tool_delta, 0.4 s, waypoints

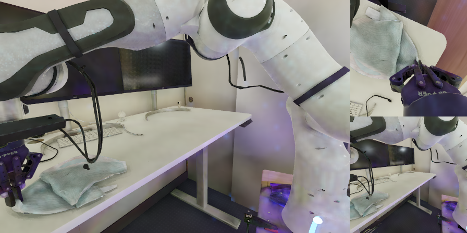R -359 247 319, 0 100 -3, -37 -3 -93, 9. Camera 284, -1 23 97, 100 3 0

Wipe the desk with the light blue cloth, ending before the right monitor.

R516449509504500502492
